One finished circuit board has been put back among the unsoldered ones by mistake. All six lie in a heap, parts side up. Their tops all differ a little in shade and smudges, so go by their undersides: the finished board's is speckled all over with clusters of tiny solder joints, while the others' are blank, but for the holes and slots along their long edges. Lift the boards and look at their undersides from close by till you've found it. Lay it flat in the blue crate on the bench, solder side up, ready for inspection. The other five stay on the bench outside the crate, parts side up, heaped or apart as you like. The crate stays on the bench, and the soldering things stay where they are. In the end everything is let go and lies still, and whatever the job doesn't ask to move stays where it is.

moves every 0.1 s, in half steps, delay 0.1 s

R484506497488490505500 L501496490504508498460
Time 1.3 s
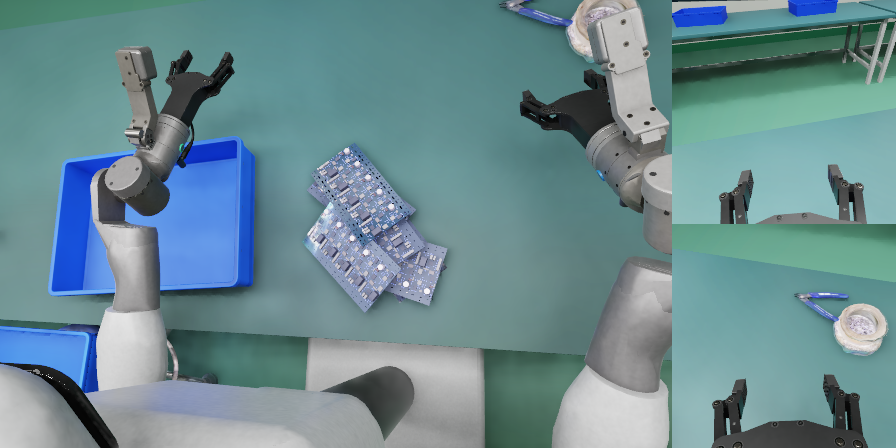C570 R532658331479557579597502524072e526649207 L404659365522526594597497478073e382654224

R467512493477480510500 L504490480506516495460
R463510495473476511500 L499490472508518495464
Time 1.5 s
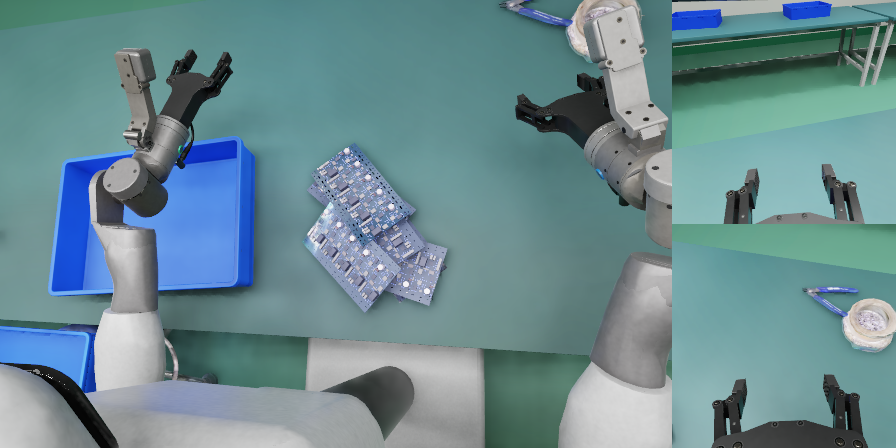C570 R530660330473561575596507528072e529648209 L405658364526524593596496474052e381654223

R463512495473476511500 L499490472508520495483
R463512495475476510500 L497492472508520495493
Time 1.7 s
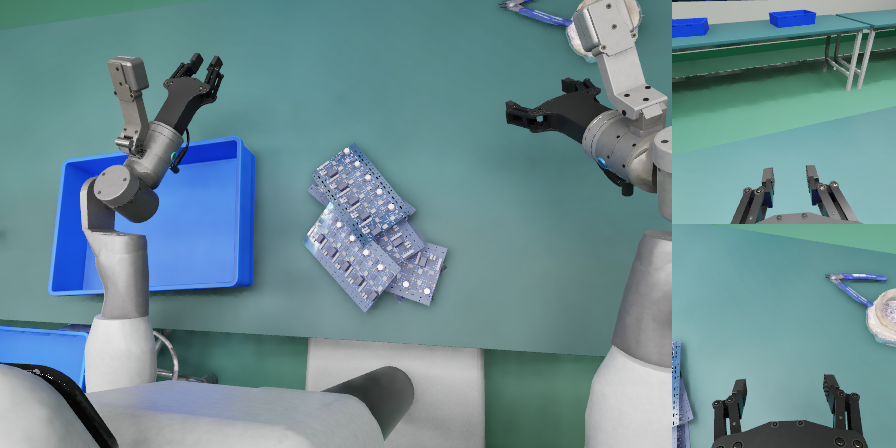C570 R524661329462568563591516537072e538644214 L405657360536520591593494465027e377653221

R463512495473476511500 L498490474508518495500
R463512495473476513500 L500494474508518495500
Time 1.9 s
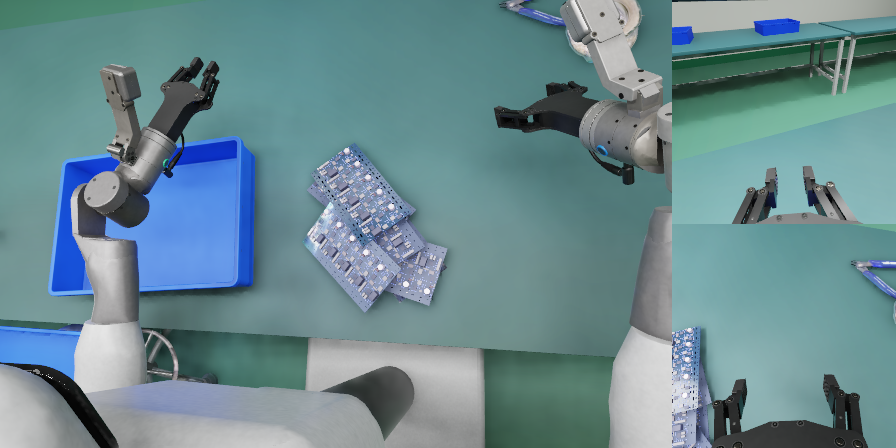C570 R521662328456571555588522542072e542641217 L405655358541518590591494460025e374653219

R465510495473476511500e563442552 L500494474508518495500
R465512495473476511500e559436557 L498494474506518495500
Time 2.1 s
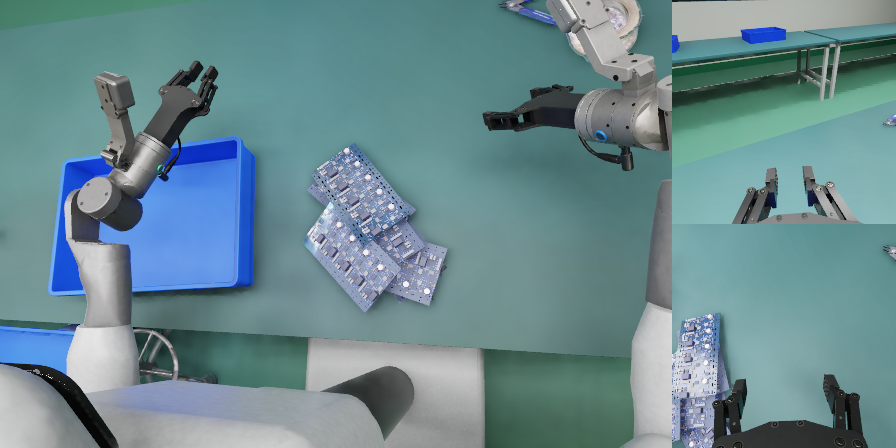C570 R515663327445573541581534548072e549635224 L406654355549513586587493452025e371652218

R473516494473476509500 L500492474506520495500
R467514495473476511500 L500492474508520495500
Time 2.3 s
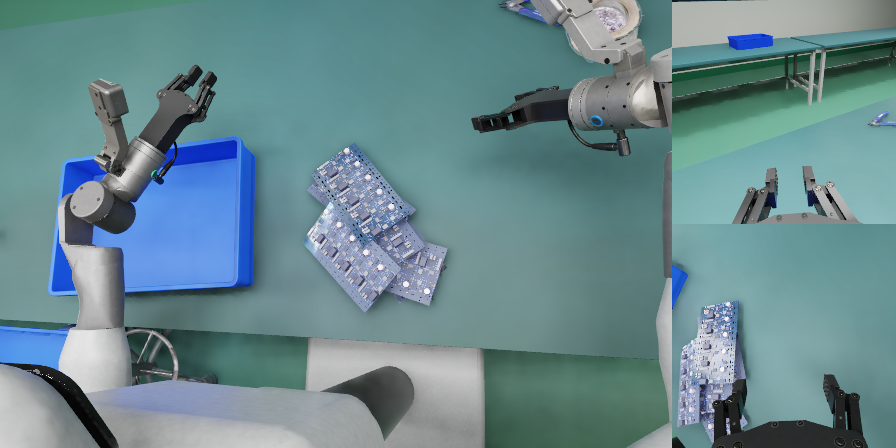C570 R513665326441574531577539551072e553631228 L406653353553511584584493447025e369651217

R466510497473476511500 L498494474508518495500
R464510497473476511500e519432577 L498494474508518495500
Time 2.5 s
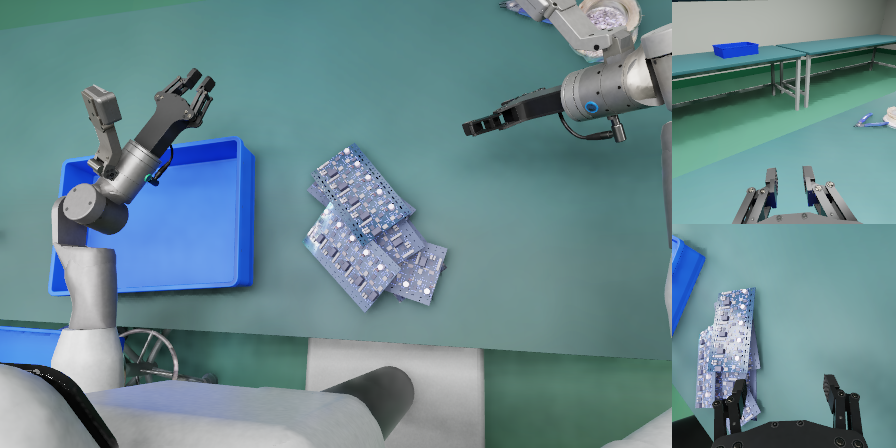C570 R509666325435574518570548553072e555626235 L407652350560507580580493441025e367651217

R466512497473476509500 L500492474508518495500
R461520496476478498500 L498494476506518495500
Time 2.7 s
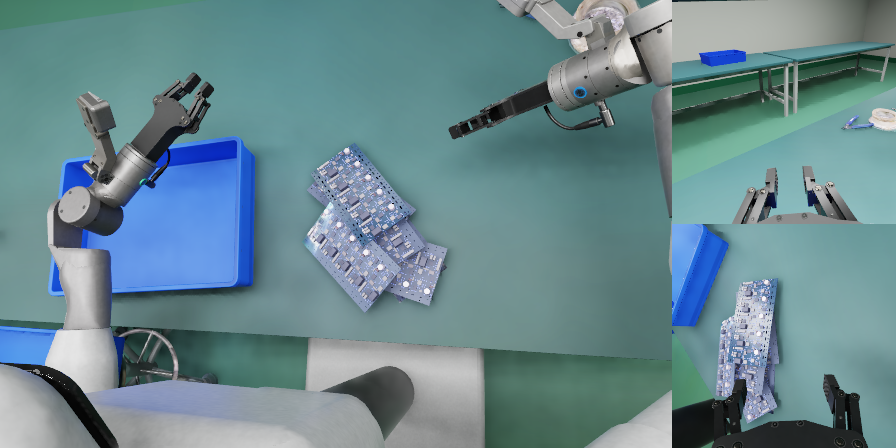C570 R503667324430571505562557554072e557620242 L407651348565504576576493435025e365650217

R447522495477478494500 L500494478506518495500
R451516494484482495500 L497494486506512497500
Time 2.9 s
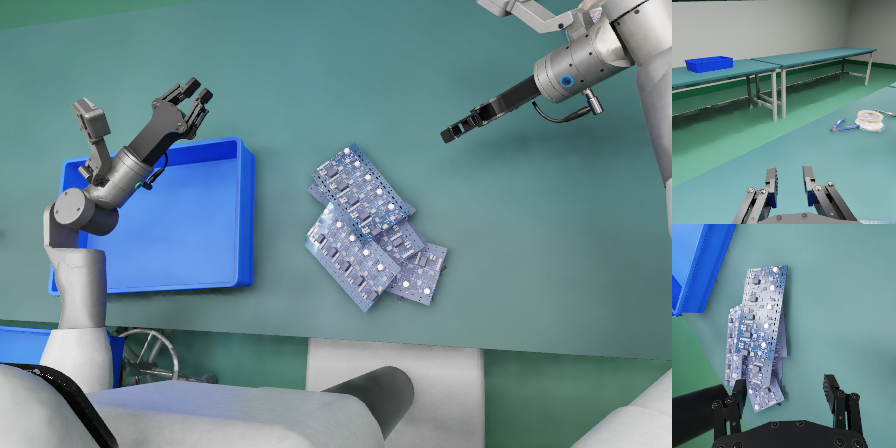C570 R499670323430571493558562553072e556613250 L407650345570501571571493430025e364649217

R455518496493490485500 L499494486506510497500
R447524493498496478500 L501492484506512495500
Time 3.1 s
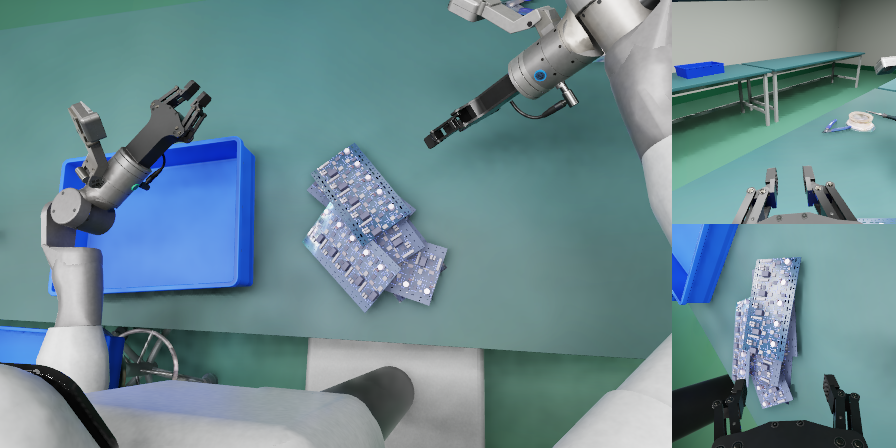C570 R494672323435574486559562552072e554610256 L407649343574498567567494426025e362649217

R430522486500494478500 L499492484504512496500
R430524486504496474500e498434540 L498492482506514495500
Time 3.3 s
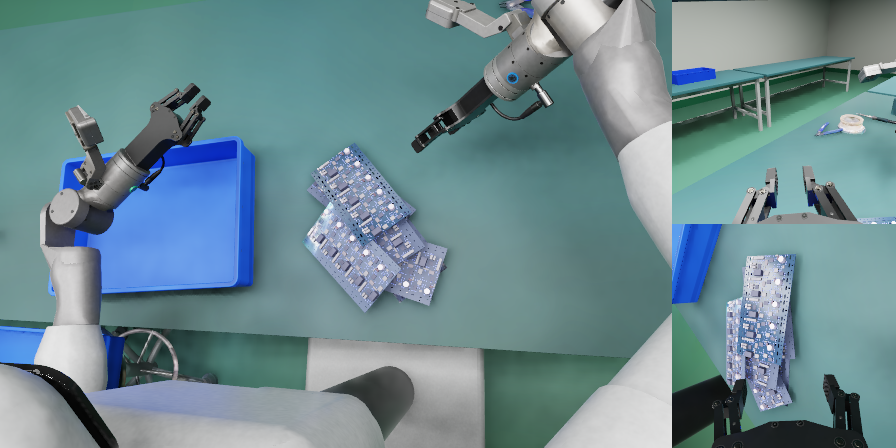C570 R488674322439578485562559552072e552609258 L408649342576496565564494424025e362649218

R441528489509498463500 L500490480508516495500
R461522490507500469500e490434539 L499494488504510498500
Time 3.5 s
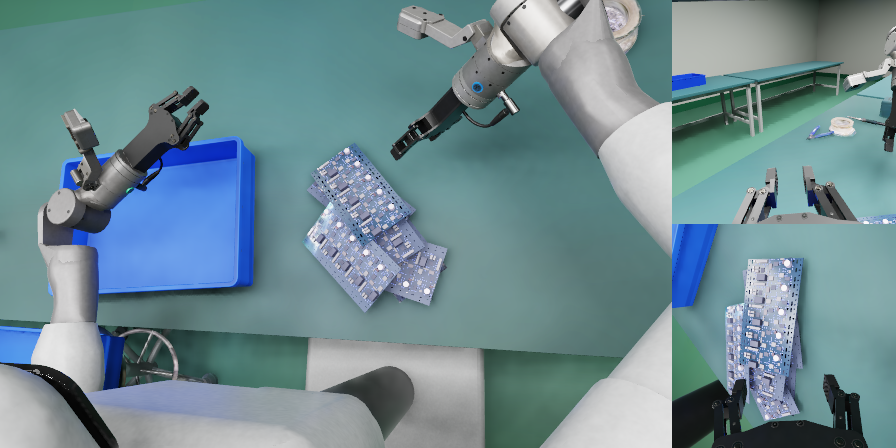C570 R482676322444582486565554553072e552605261 L408648339580493560560495420025e361648219

R452526484507500465500e476450540 L501494486504512498500
R445528487509498463500 L502490478508516495500
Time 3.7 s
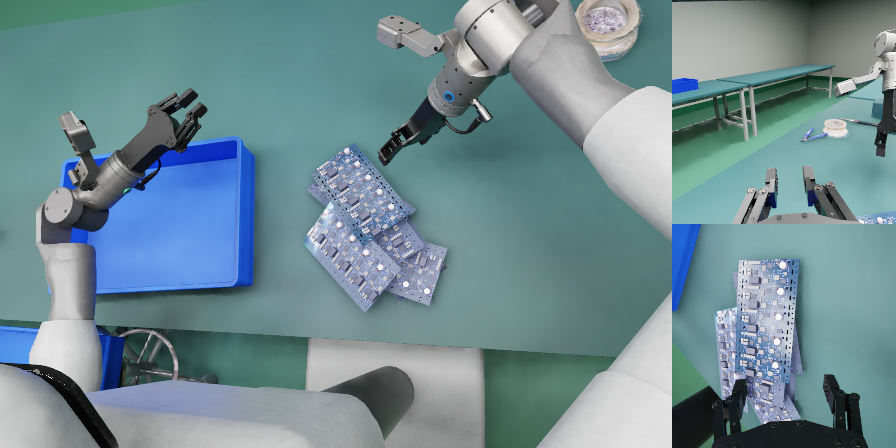C570 R478678321453587488571545553072e551599265 L408647338582492557557495418025e360648220

R453518488508496475500 L501494486506512497500e475486508
R447518487508498475500 L501494486504512498500e469484511
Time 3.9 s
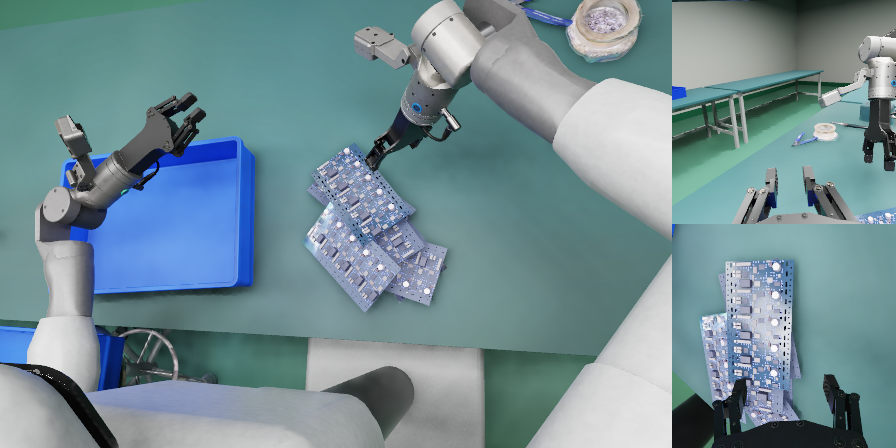C570 R473681320463592491576536555072e547597268 L408646336585489552552497415025e359647221

R447524491507502471500e442472546 L502496482504514498500
R445522487506498477500e440460548 L503496484504512498500
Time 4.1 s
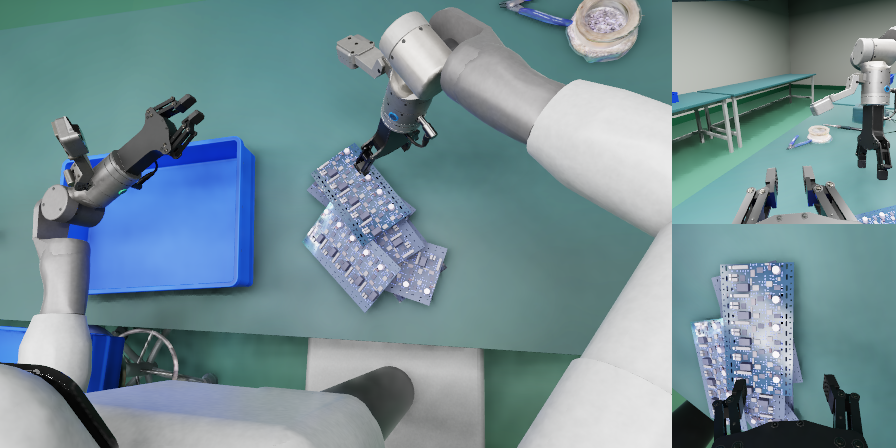C570 R466684318473596494580526554072e542596272 L408645334587487547547498412025e356646222

R470520497506496481500 L501496490504508498500
R480524500505500486500 L501496492504508498500e471482509
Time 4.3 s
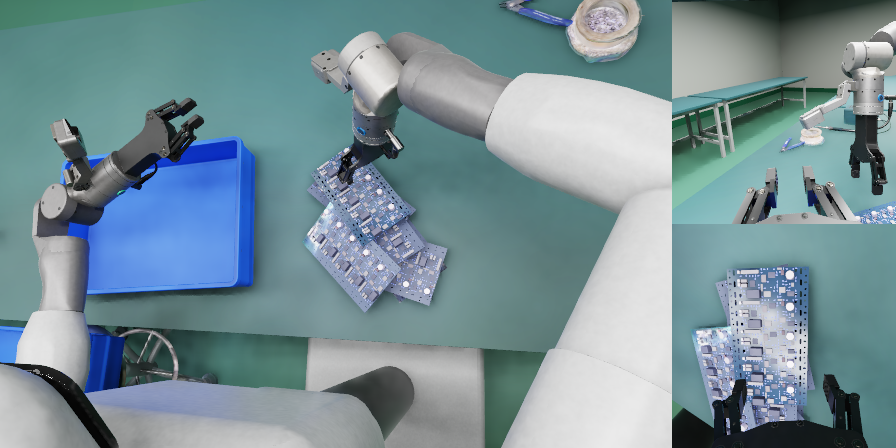C570 R463685318478598495581521555072e537594276 L408645333588486545545498411025e355645223

R480524496503500488500 L501498492502506498500e465478507
R482520498501500492500e465484517 L501504494500504502500
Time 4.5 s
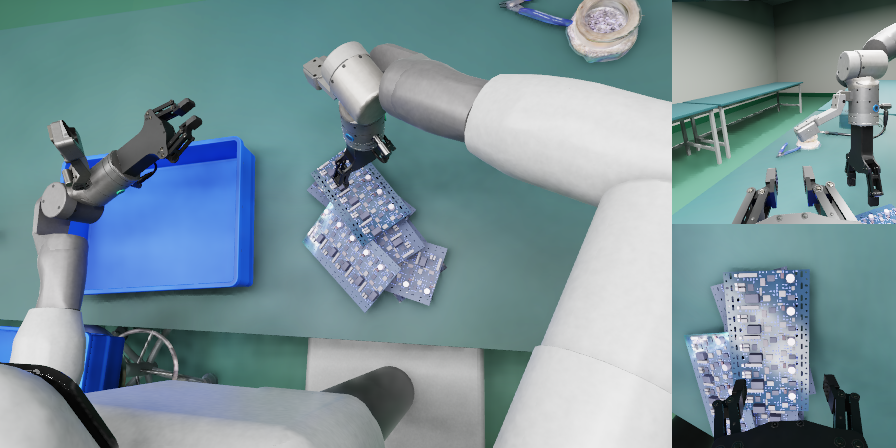C570 R461688318483598496582516555072e534593278 L408644332589484542543499410025e353644223

R486516499501500494500e469480517 L501502494502504500500
R492512503503500494500 L500498496
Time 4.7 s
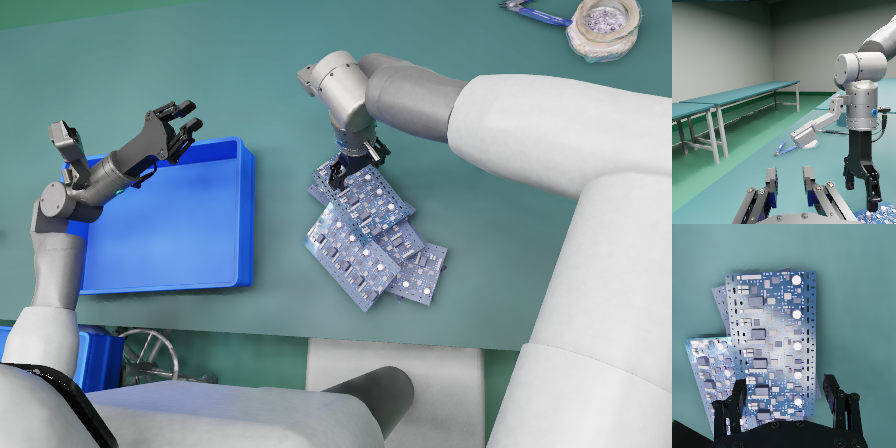C570 R459690317485599496582514555072e531592279 L409644331590484541541499409025e351643224

R492510501503500494500 L500498496502504498500e474482506
R492510499 L502498496e470478507
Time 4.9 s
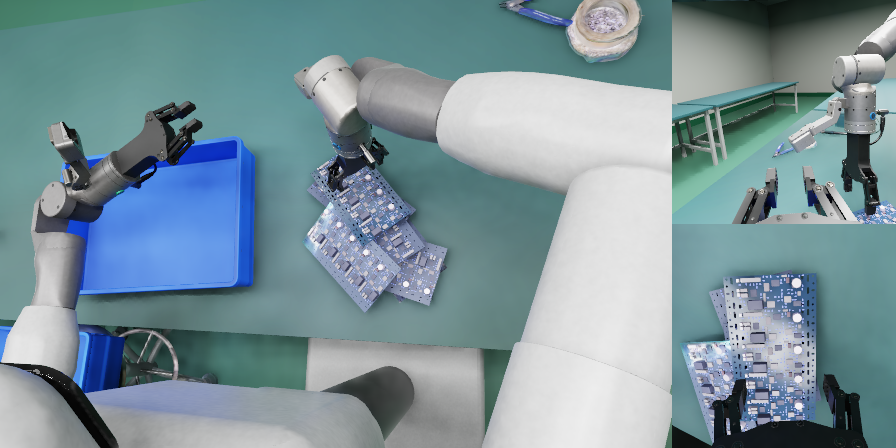C570 R458691317488599498583511555072e528591280 L409643331590482539540500408025e350641225

R490510499502500496500 L500506496
R492512499 L502500496500502500500
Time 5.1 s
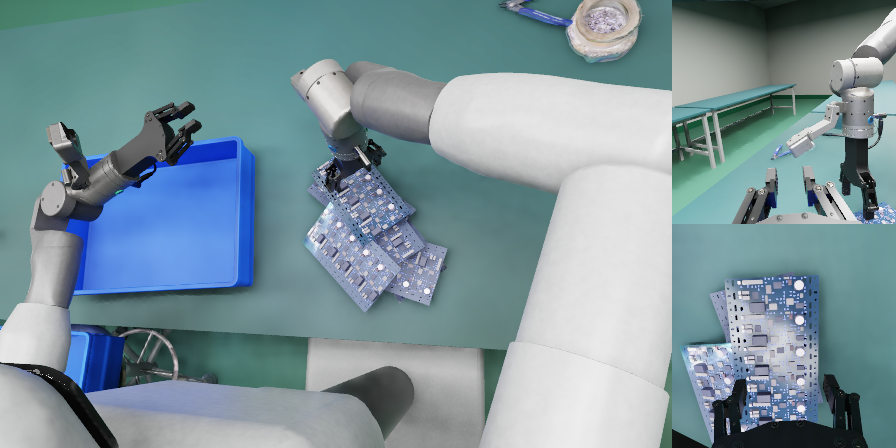C570 R458692317489599498583510555072e527591281 L409644330591483539539500408025e348640225

R492508499
R500506500e488492505 Le486488505
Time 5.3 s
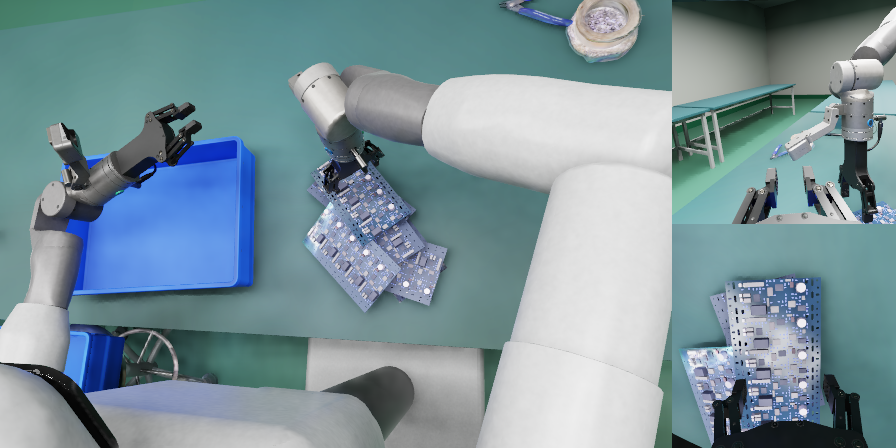C570 R457692317490599499583509555072e526592281 L409644330591483538539500408025e347640225

Re490490505 Le486488505
hold
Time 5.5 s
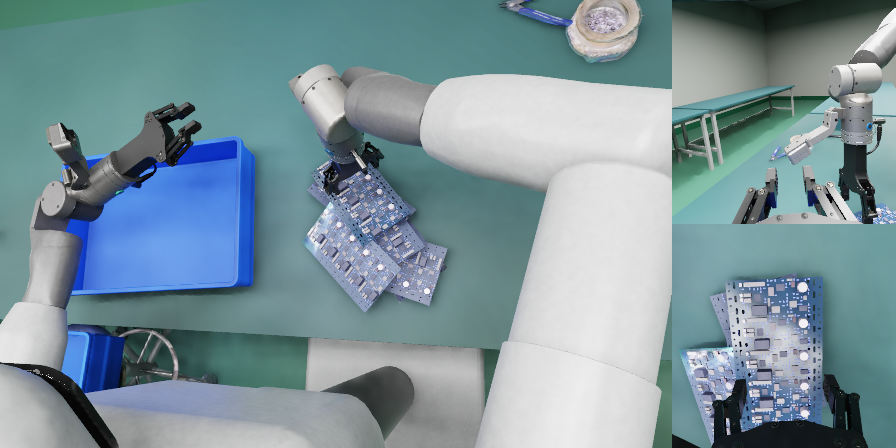C570 R457693317490599498583509555072e525591281 L409643330591483538539500408025e346639225

hold
hold
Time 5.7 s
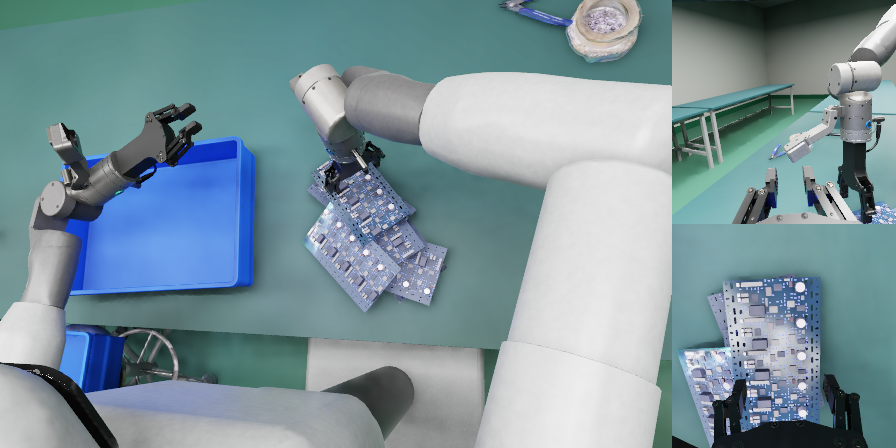C570 R457693317490599499583509555072e525591281 L409644330591483538539500408025e346639225

hold
hold
hold
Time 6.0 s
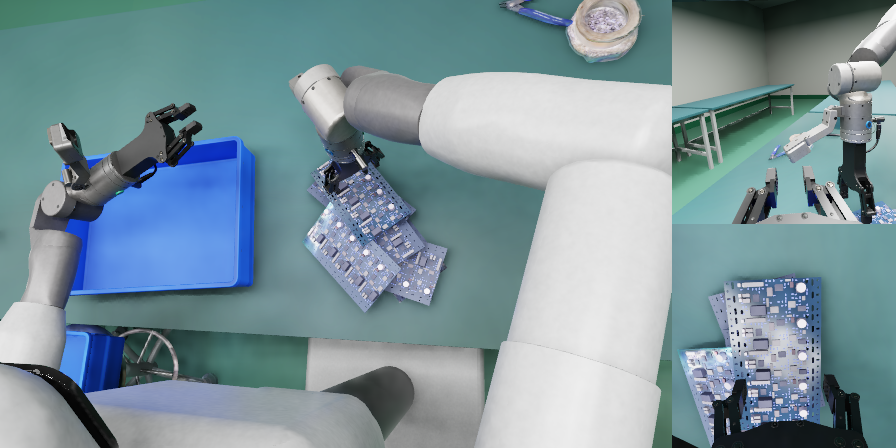C570 R457693317490599499583509555072e525591281 L409644330591483538539500408025e346638225

hold
hold
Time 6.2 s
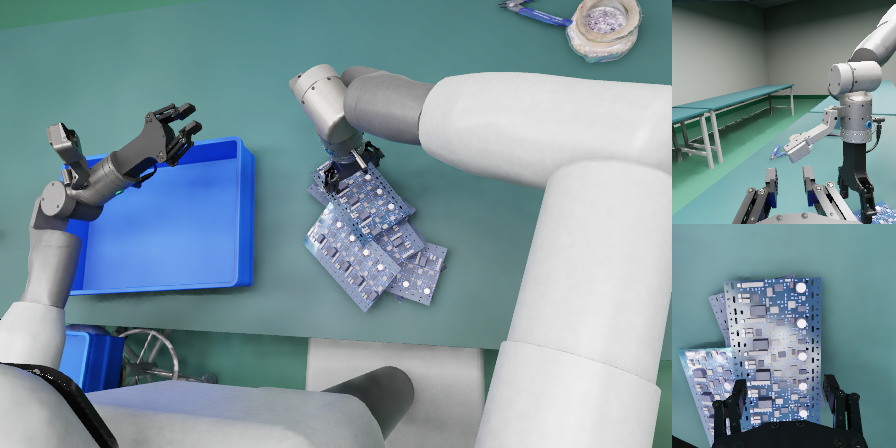C570 R457693317490599499583509555072e525591281 L409644330591483538539500408025e346638225

R495516494502500498500
R493530491
R493536485502498496500
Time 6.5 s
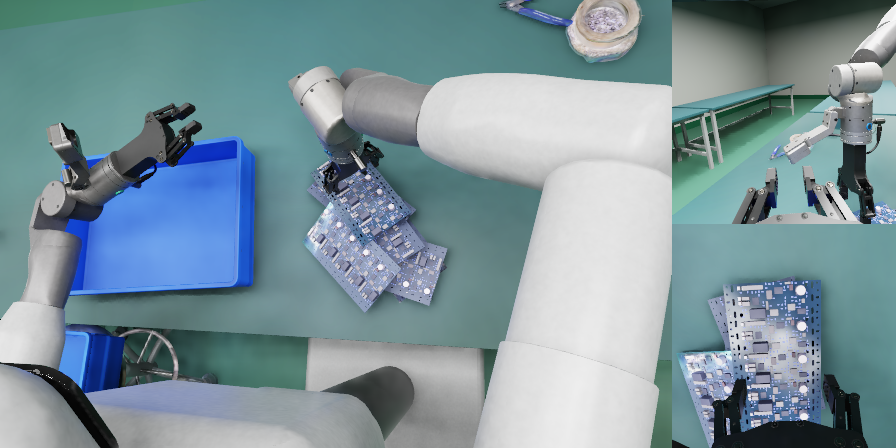C570 R456694317490600500583508555072e524591282 L409643330591483538539500408025e346638225

R497530488
R495522490
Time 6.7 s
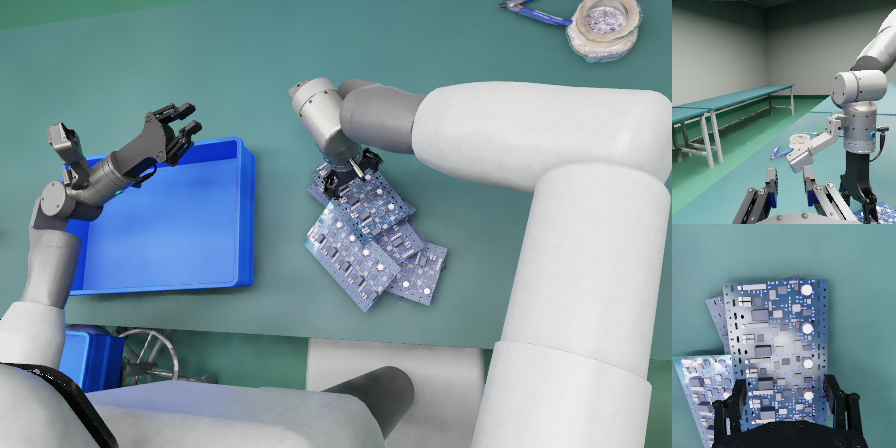C570 R455698316491600500583507556072e523593282 L409643330591483538539500408025e346638225

R499514494
R499514494
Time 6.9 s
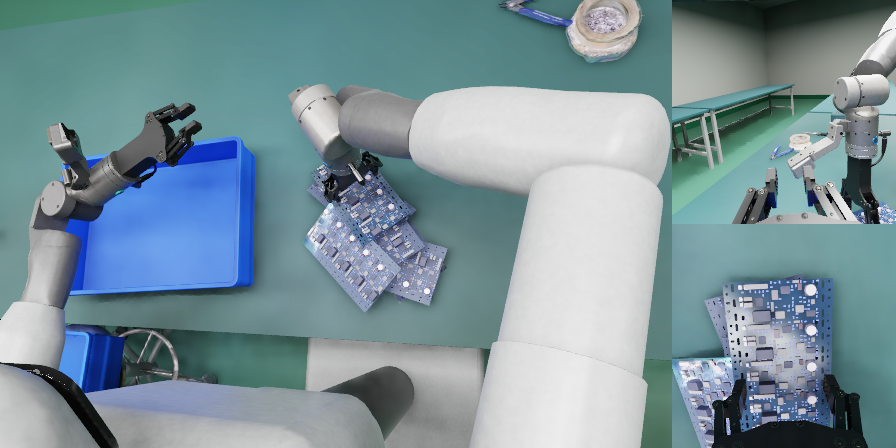C570 R455699315492600500583507556072e522594282 L409643330591483538539500408025e346638225

R502516496
R502516496
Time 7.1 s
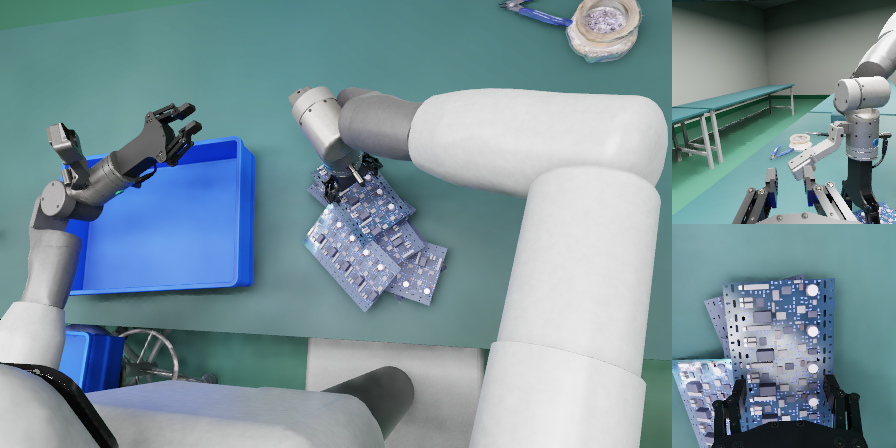C570 R455701315492600500583507556072e522595281 L409643330591483538539500408025e346638225

R502516496
R502516496
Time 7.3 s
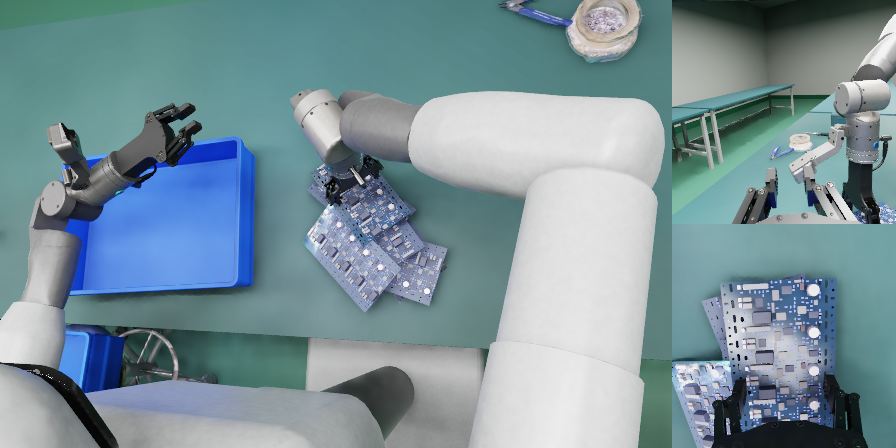C570 R455702315492600501583507556072e522596281 L409643330591483538539500408025e346638225

R502512496
R500506496
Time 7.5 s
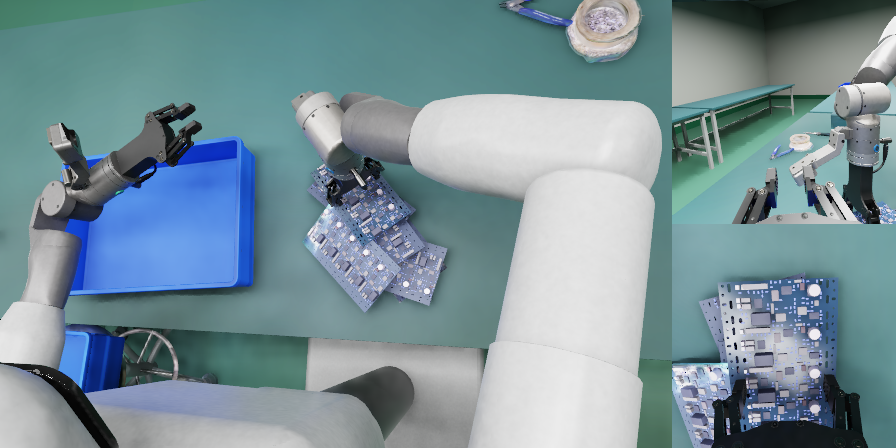C570 R455703315492600500583507556072e522596281 L409643330591483538539500408025e346638225

hold
hold
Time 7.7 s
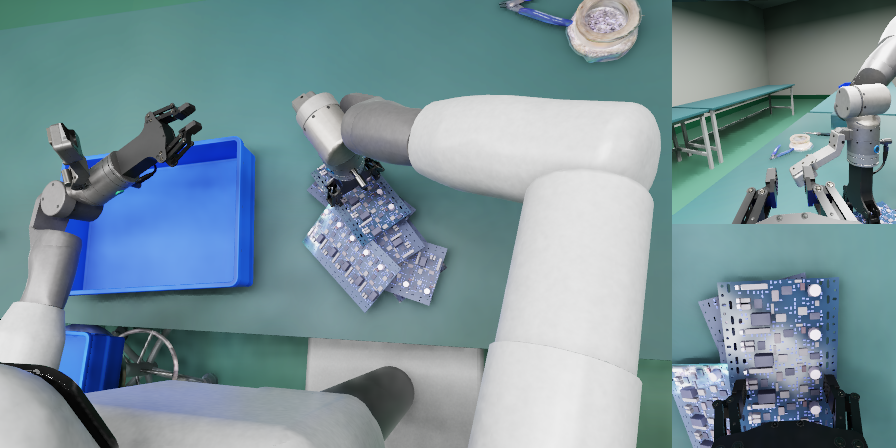C570 R455703314492600500583507556072e521596281 L409643330591483538539500408025e346638225

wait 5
R500500500500500500460
R500500500500500500460
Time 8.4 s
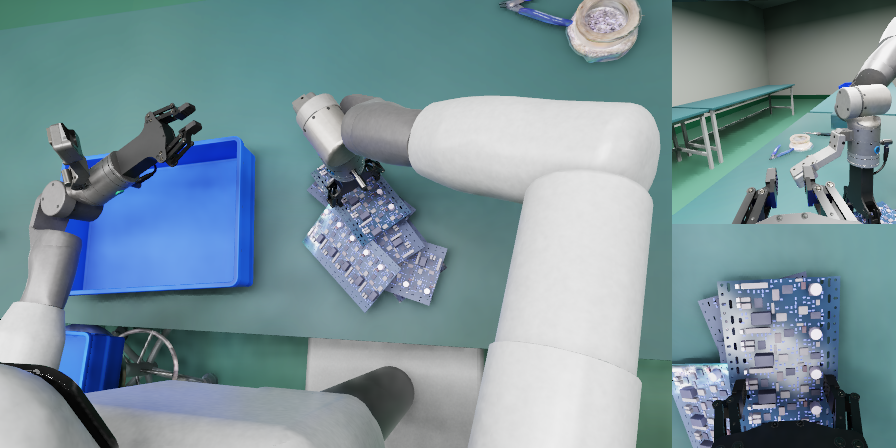C570 R455704314492600500583507556069e521596281 L409643330591483538539500408025e346638225

R500500500500500500460
R500500500500500500460
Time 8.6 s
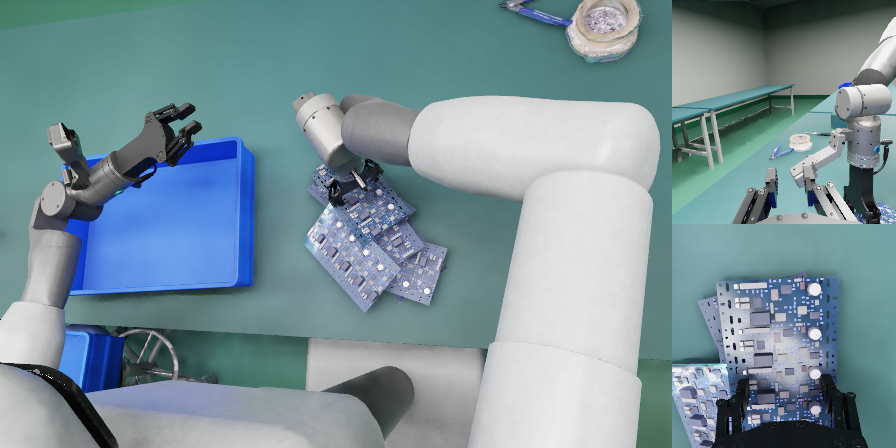C570 R455704314492600500583507556067e521596281 L409643330591483538539500408025e346638225

R500500500500500500460
R498462504
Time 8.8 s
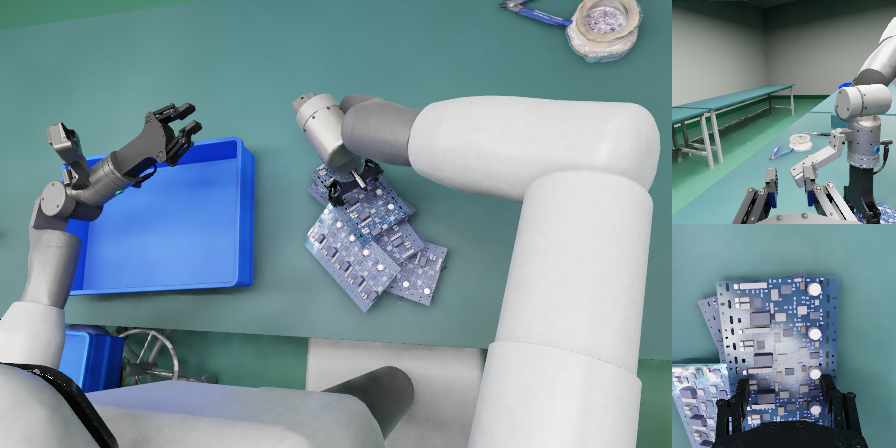C570 R455704314492600500583507556067e521596281 L409643330591483538539500408025e346638225

R499422508502500502490
R496398522509496511490
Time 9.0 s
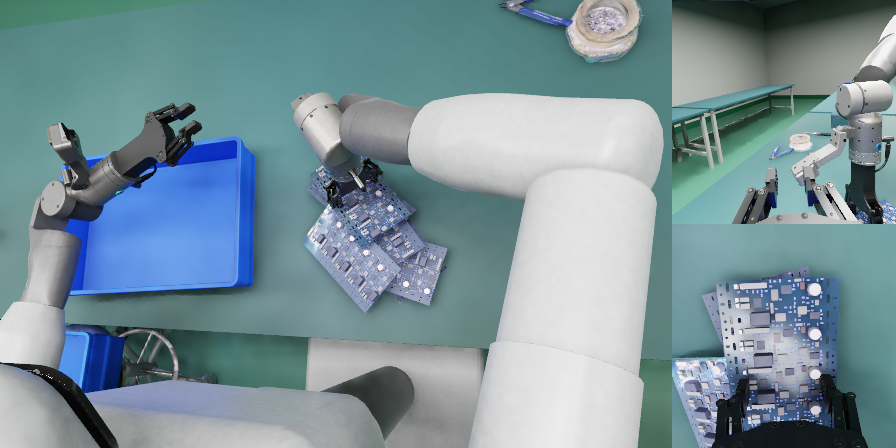C570 R455700314492600499583507556067e523594281 L409643330591483538539500408025e346638225

R494398525514492519490
R494414523518488524490
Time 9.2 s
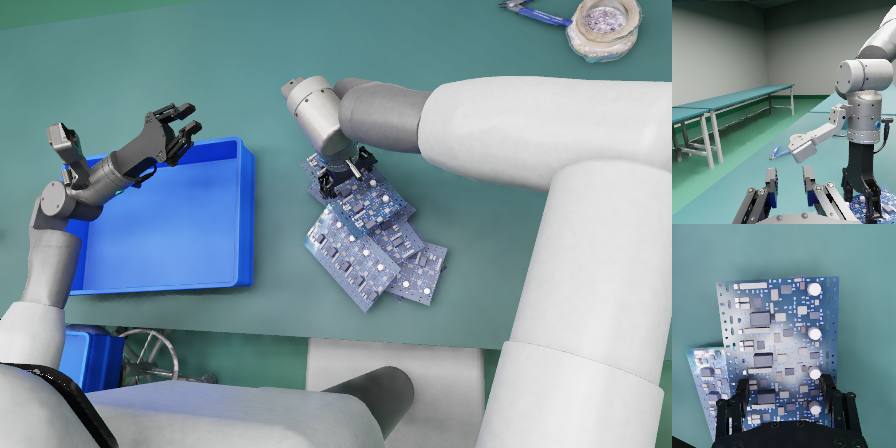C570 R454690315487599503581509558067e527589281 L409643330591483538539500408025e346638225

R492428523521486528490e573492467
R494442519521488530490e571502463
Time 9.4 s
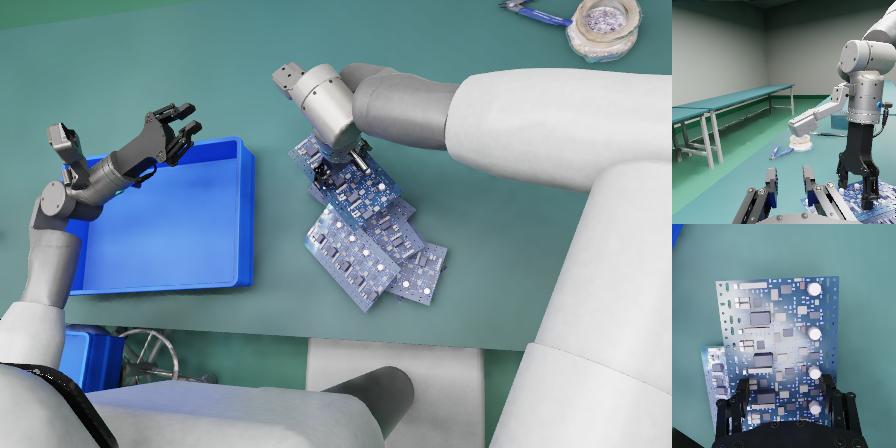C570 R453682318478597509577511563067e534587278 L409643330591483538539500408025e346638225

R491450515519488532490
R493454511519486530490
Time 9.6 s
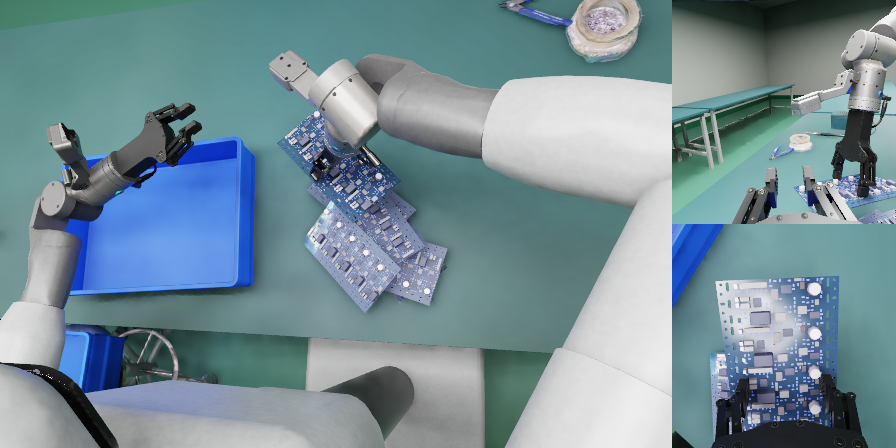C570 R452675320464592516571515569067e542587274 L409643330591483538539500408025e346638225

R493454515519488530490
R493454515519488530490
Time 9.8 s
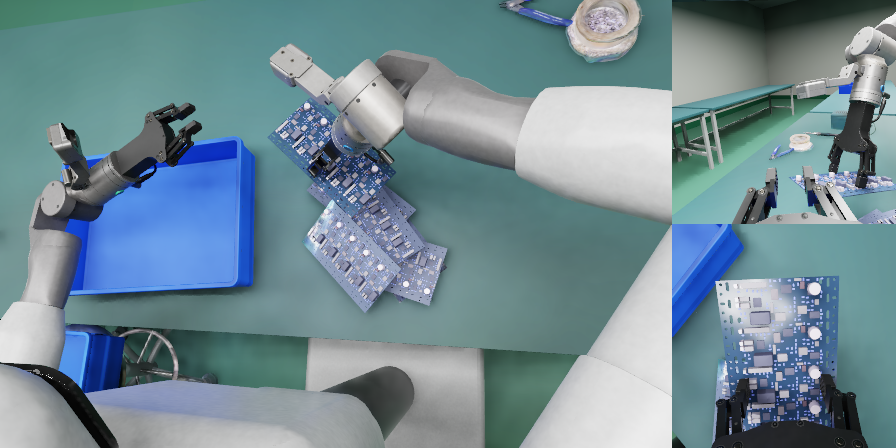C570 R451672321456588520567517572067e546587271 L409643330591483538539500408025e346638225

R495454514519488530490
R495454514519486530490
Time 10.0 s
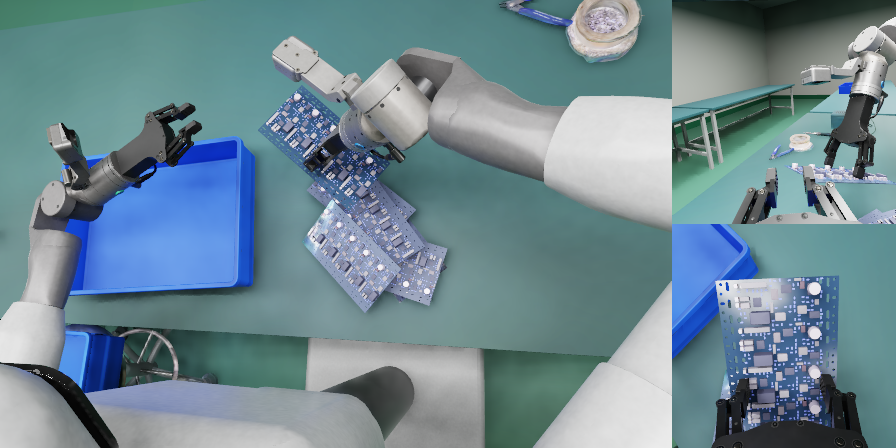C570 R450667323446581523561519577067e551587268 L409643330591483538539500408025e346638225

R495456516521486528490
R497456516521488528490e527518469
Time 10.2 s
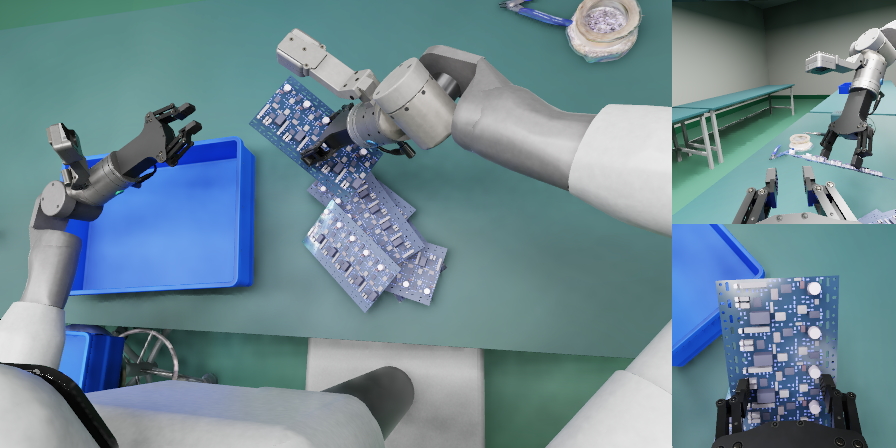C570 R449662325436572526554519582067e554587264 L409643330591483538539500408025e346638225

R497458514519488530490e523522470
R497456516517488531490
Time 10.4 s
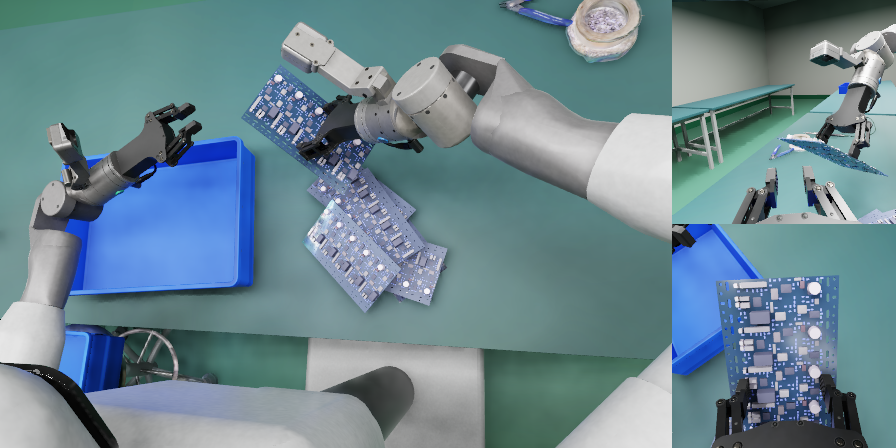C570 R448657326427563527548518586067e557589262 L409643330591483538539500408025e346638225

R500458520519488528490
R498456522521488528490
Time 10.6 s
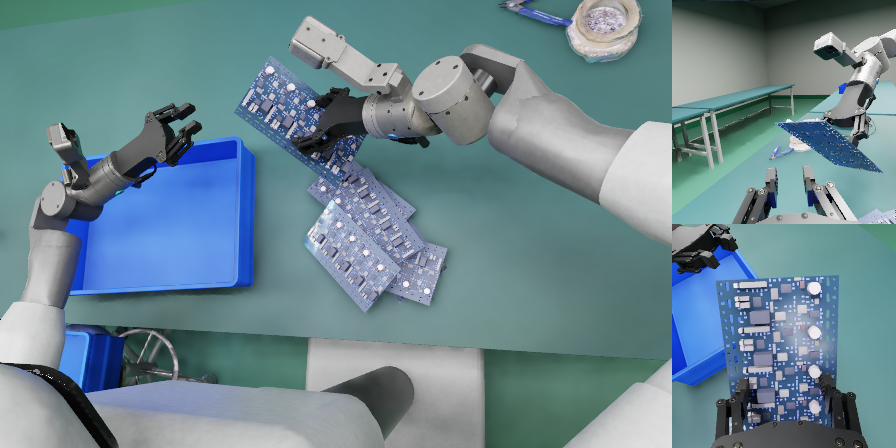C570 R447651327418550527540517590067e558591260 L409643330591483538539500408025e346638225

R500458520521488528490
R500458520519488530490
